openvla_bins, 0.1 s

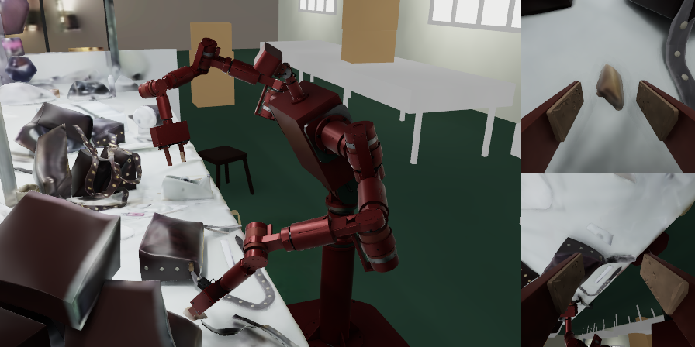R -319 -49 1881, 20 97 13, 71 -24 66, 54. L -164 363 1360, -54 56 62, 58 -29 76, 52. Base. Head -22 60. Camera 853, 0 -94 -34

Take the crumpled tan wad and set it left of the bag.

128 128 128 128 128 128 189 131 116 120 120 132 119 179 128 128 128 128 128
